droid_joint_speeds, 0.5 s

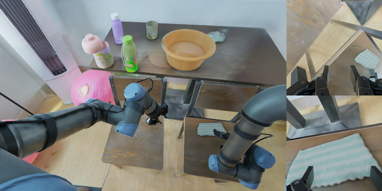R joints -102 -151 -141 62 108 4, 444 -447 38, 67 17 -73, -7 -96 -28, 87. L joints -105 -100 -127 -30 68 -60, 413 -57 237, 10 -41 -90, 63 -68 38, 36. Camera 74 -9 923, 58 8 -81, 9 -100 -4

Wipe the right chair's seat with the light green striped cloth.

[0.24, 0.25, 0.02, -0.55, -0.28, -0.13, 0.00, 0.00, 0.00, 0.00, 0.00, 0.00, 0.00, 0.60]
